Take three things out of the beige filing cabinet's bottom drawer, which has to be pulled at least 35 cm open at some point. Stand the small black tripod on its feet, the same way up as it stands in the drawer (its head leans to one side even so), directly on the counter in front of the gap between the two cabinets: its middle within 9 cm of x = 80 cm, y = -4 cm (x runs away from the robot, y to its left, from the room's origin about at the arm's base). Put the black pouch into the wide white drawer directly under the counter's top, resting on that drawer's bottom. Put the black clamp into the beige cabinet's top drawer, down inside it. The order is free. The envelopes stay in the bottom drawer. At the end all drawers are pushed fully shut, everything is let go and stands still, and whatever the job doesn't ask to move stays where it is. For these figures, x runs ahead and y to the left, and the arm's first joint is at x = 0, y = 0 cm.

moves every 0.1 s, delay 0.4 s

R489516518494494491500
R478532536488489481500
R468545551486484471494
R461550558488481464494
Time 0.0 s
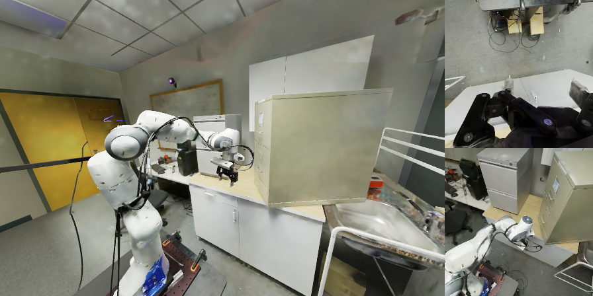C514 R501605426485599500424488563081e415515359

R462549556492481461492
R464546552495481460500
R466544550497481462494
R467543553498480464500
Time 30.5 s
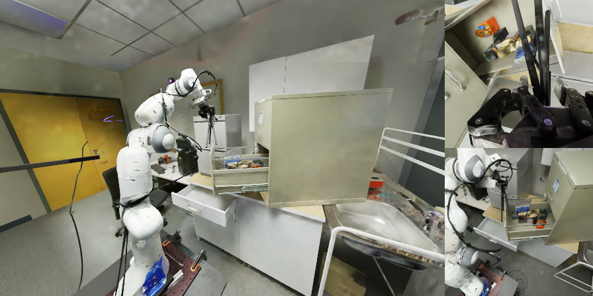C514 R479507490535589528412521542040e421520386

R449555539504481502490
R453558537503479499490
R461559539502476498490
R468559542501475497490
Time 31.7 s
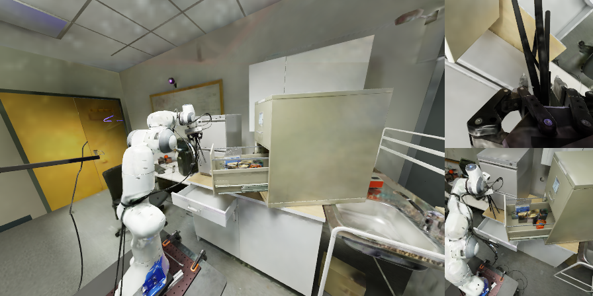C514 R439558535504592538402511486040e420523394

R497562546501478502490
R500563540502480502490
R501557531502484502490
R500550523503486502490
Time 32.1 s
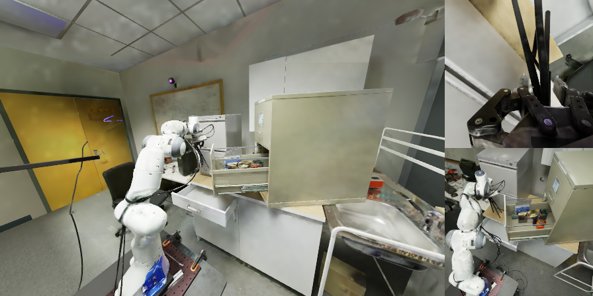C514 R436580550496594534408510462040e424533410

R499538516503489502490
R499529512503491502490
R499520507503493502490
R499514505503495502490
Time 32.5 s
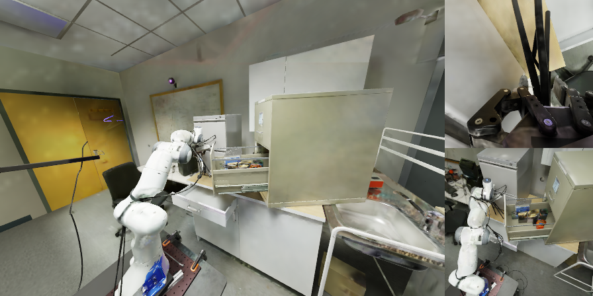C514 R436605560489595531416507447040e428545421

R499510503503496502490
R500509501503496502490
R500508500503497502490
R501507499503497502490
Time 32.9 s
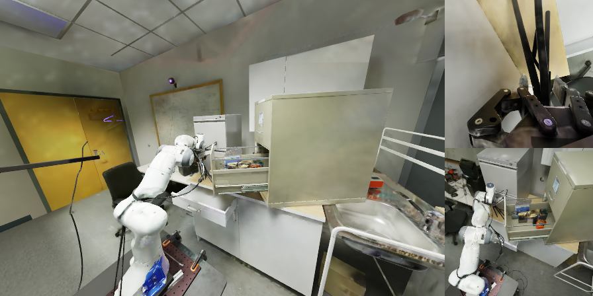C514 R436619563487594530419507441040e430551425

R501501499502497502490
R500501497502497502490
R500501497501497502490
R500501497501497502490
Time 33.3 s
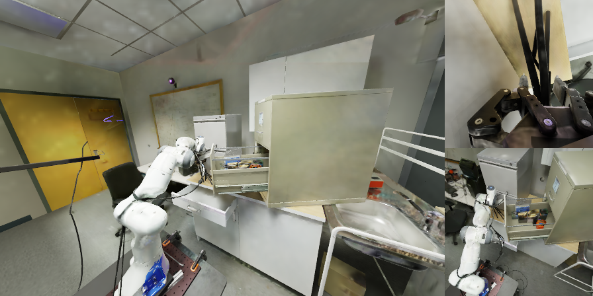C514 R436625564486594531420507441040e430552426

R500501497501497502490
R500501497501497502490
R500501496501498502537
R499501496500499501537
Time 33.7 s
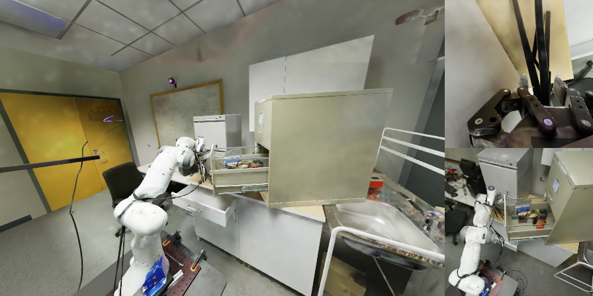C514 R436625565486594531420508441040e431552426

R499501496499499501537
R499497498500500500529
R499491501501500500520
R499490501501500500511
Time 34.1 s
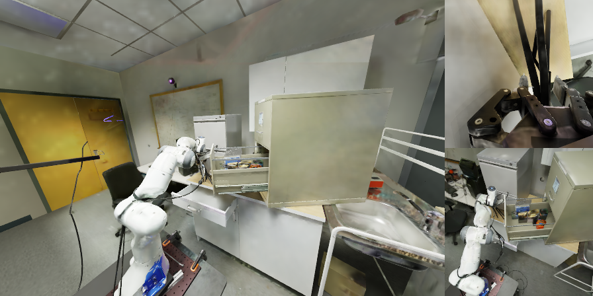C514 R436625565484593532421507439043e431552425

R500492500
R500494500
R501497499
R501500499
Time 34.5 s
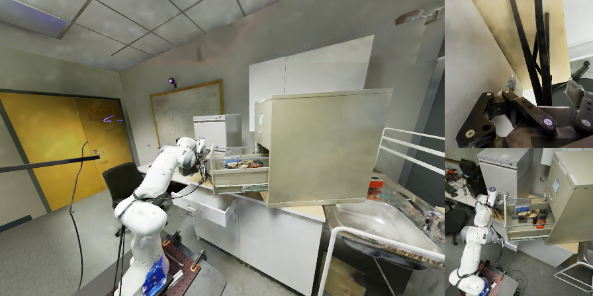C514 R436627564483593531421507438075e432552425

hold
hold
hold
hold
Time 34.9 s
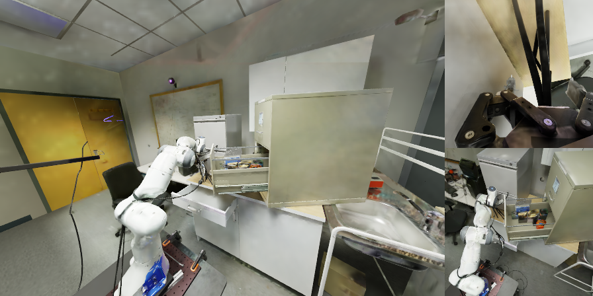C514 R436624564483593532421507439076e431551425

hold
hold
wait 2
R503485496
R505471491
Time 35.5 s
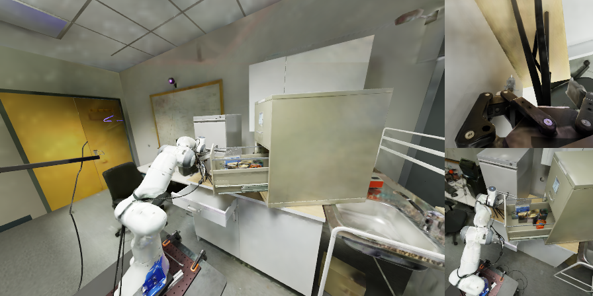C514 R436625564483593532421507438076e432551424

R508456486
R509447483
R506440483500502499500
R503437485500505499500
R496428490501510499500
R491420495501516499500
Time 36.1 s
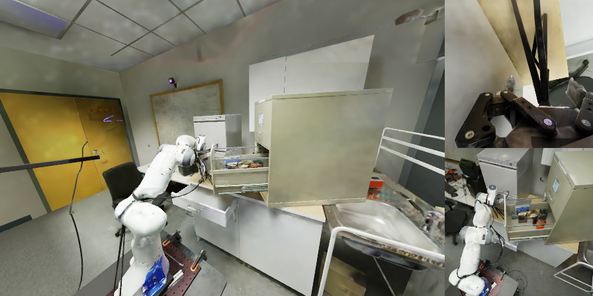C514 R437618562483593532421507439076e432549423

R492415487501520499500
R495414479502522498500
R503418466502524497500
R509421456502525497500
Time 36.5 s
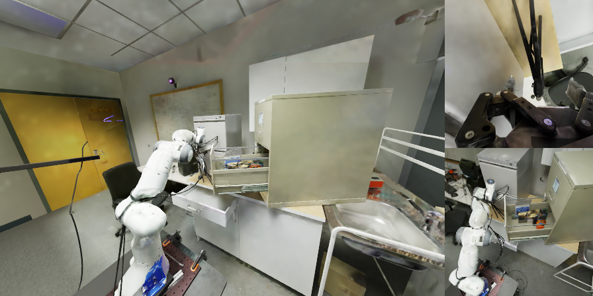C514 R438599558485593533419508442076e430542417

R522429447500520496500
R533437442498516496500
R551450443497513497500
R564460446497511498500
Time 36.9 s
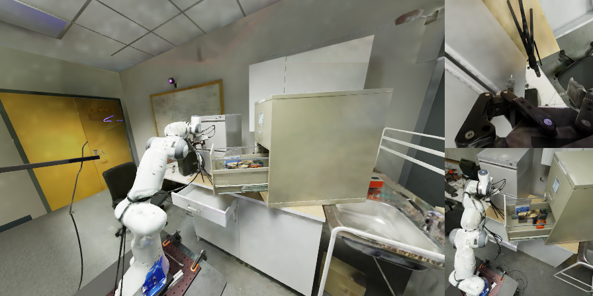C514 R436573552491592538410508458076e425534411

R574473452496511499500
R579481456496510500500
R581489462495510500500
R582494466494510500500
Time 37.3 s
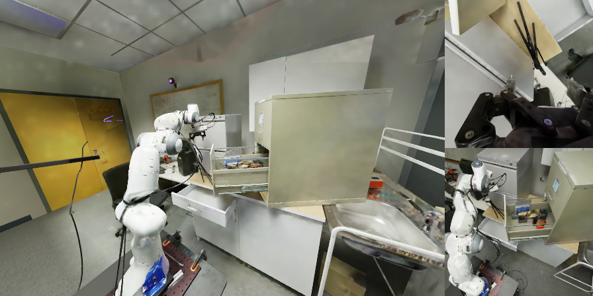C514 R445552536499593538405511471076e423527400

R583502470493510500500
R584510475493511500500
R585522478492511498500
R586530479492510497500
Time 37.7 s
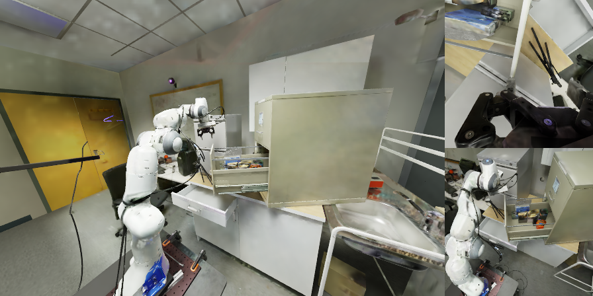C514 R469546521504595532402510481076e427525395

R584538479491509494500
R582543478491508493500
R579547477490506492505
R577549478490504491505
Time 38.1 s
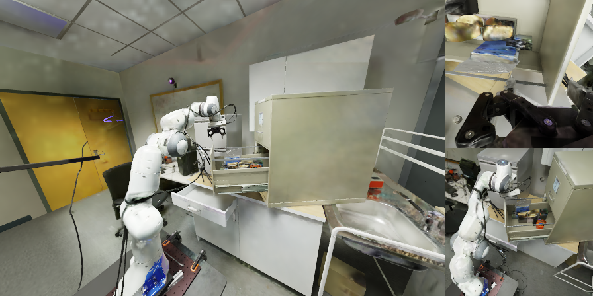C514 R492550509506597524401508491076e434528397

R577552481491503491505
R577555483491502492500
R577558484493502493500
R577558484494502494500
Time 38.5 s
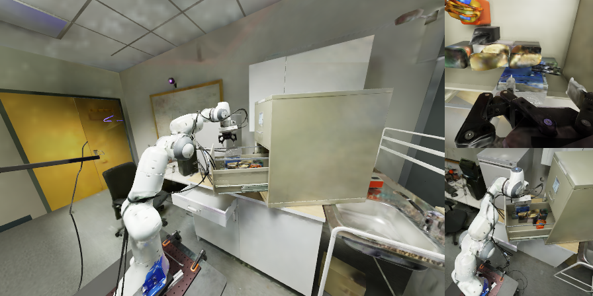C514 R514563500510599513401510497079e441533400

R558540492497501494500
R538521499498500495500
R521504506499500495500
R512495508500500494500
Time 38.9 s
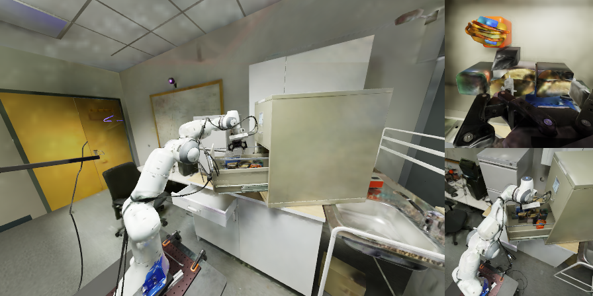C514 R534580492513599504401513498081e448539402

R509494507500500495500e499506508
R508496505499500495500
R507499505499500496500
R505501505
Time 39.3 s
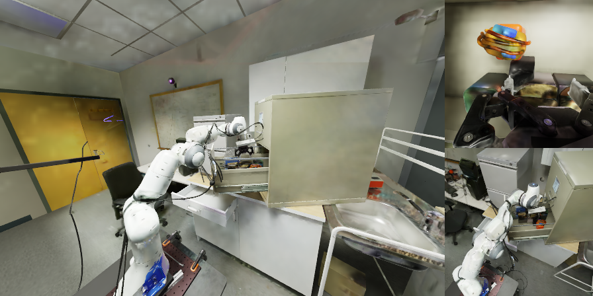C514 R544589489514599502401514498081e453544404

R505503503
R505502500
R504501499
hold
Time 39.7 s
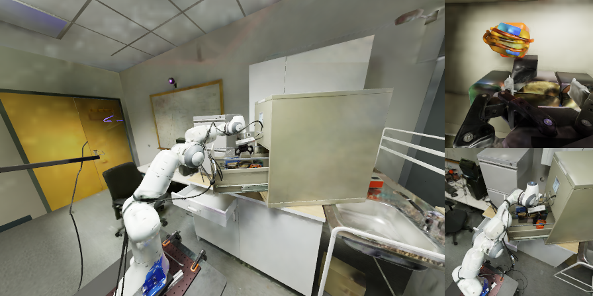C514 R545587490517599502401517498081e453544405

hold
hold
hold
hold
